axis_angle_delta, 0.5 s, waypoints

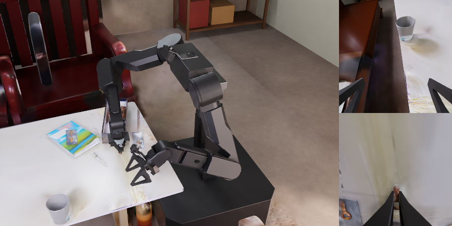R 447 -57 24, -1 0 -100, 100 -9 -1, 7. L 465 299 183, 85 7 -53, -1 -99 -15, 99. Base. Camera 650 1353 1214, -26 -78 -56, -95 31 0

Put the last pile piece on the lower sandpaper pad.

right position: 0.4 -0.6 4.2; rotation: -0.50 -0.27 -0.82 1.8; gripper: 0.1
left position: 0.0 0.0 0.0; rotation: -0.18 -0.91 -0.37 0.1
base: 0.0 0.0 0.0
